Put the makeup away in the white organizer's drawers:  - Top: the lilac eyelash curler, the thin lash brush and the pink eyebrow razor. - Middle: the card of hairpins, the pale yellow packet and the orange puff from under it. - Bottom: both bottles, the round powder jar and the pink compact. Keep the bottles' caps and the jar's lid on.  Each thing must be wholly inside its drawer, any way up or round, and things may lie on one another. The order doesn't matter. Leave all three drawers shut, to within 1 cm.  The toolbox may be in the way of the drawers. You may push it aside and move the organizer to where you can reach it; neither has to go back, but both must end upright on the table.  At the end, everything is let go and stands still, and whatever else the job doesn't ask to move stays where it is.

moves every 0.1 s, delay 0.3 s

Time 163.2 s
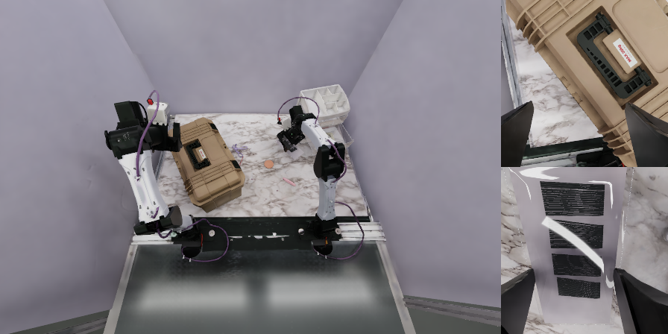C559 R555719412481595523577500563074 L421644362511571570599499486086

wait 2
R500491494500508501490
R500482487498516503490
R500473479497524503490
R501463472497528503490
R502449467498531503490
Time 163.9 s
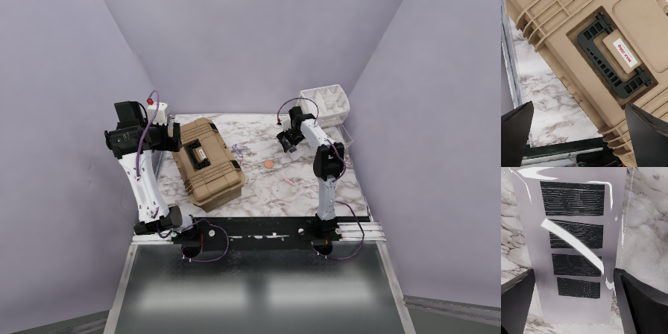C559 R554720412481596522579501561074 L421644362511571570599499486086

R502441464500531503490
R504440465501531503490
R506444464500531503490
R510451466500531504490
R515456467500530504490
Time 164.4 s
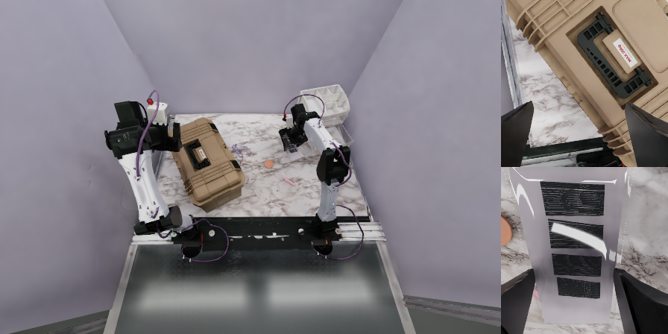C559 R554706404484595527593506535074 L421644362511571570599499486086

R521460470500530504490
R526463471501529504490
R536468473501530504490
R544473474501530504490
R548478474500529504490
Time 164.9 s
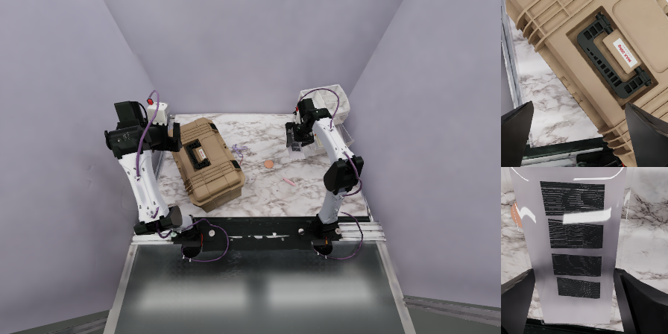C559 R556689395487593534599511507074 L421644362511571570599499486086

R548481474500528503490
R536487478499522502490
R535489478499522502490
R537489478499523503490
R533492480499520503490
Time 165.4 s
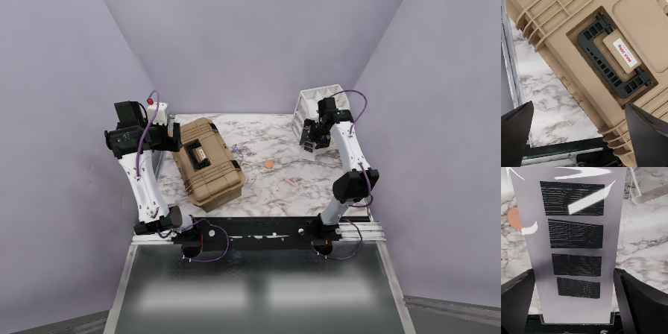C559 R570681389493592538596516479074 L421644362511571570599499486086

R537489482500523503490
R536487485502524503490
R539489490502528504490
R541489495503531504490
R536493505503531504490
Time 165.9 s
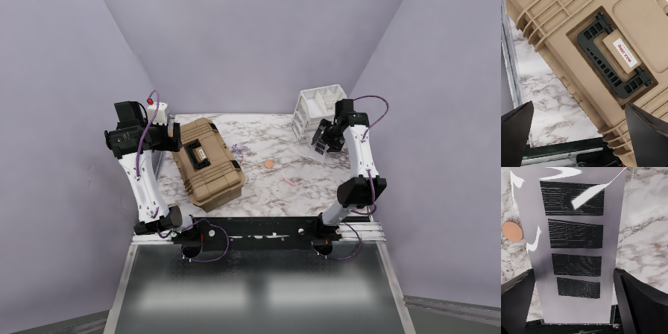C559 R584678384499592539588520456074 L421644362511571570599499486086

R533494514504532504490
R529499527503532504490
R528505537502533504490
R524512543501532504490
R521515544500532504490
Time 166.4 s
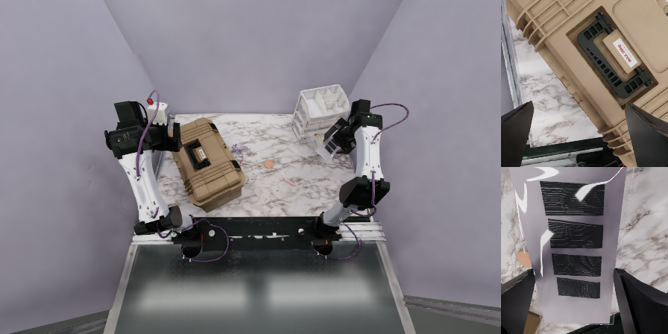C559 R596676386507591540567525431074 L421644362511571570599499486086

R518509534501526502490
R517504535503523501490
R515502535504521500490
R515502541505520500490
R515505543506517499490
